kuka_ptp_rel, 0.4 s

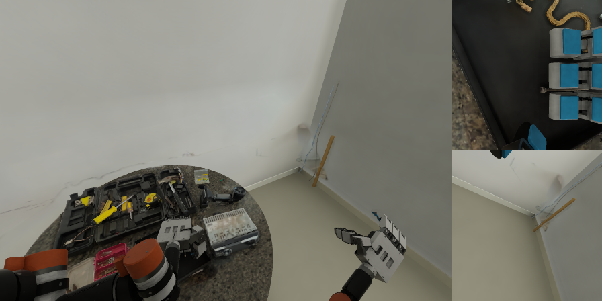R joints 114 -88 22 30 -64 -105 -10, 561 -507 45, 70 11 -71, -12 99 3, 142, tips -101 -34 150, -164 -200 127, -134 -219 125, -105 -237 123. L joints -120 -100 -22 85 41 -89 109, 482 128 30, -29 -4 -96, 73 64 -25, 13, tips -99 71 132, -86 95 121, -60 109 118, -33 121 110. Torso joints 500. Base. Camera 122 -1 719, 83 0 -55, 0 -100 0

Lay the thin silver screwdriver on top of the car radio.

L: PTP_REL {A1 0.89, A2 -0.51, A3 0.21, A4 -1.91, A5 0.93, A6 0.95, A7 -1.46}
L: GRIP(14.6)
